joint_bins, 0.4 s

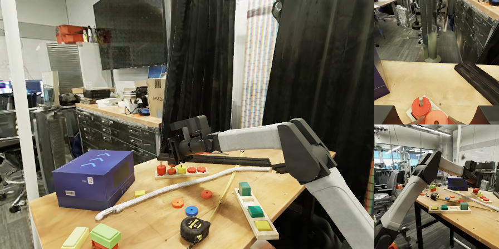R joints 1 131 115 -4 -3 -1, 658 16 65, 93 6 -36, 7 -100 0, 32. Camera 67 476 393, 72 -66 -23, -68 -73 -2

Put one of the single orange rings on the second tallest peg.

128 130 130 129 128 128 68
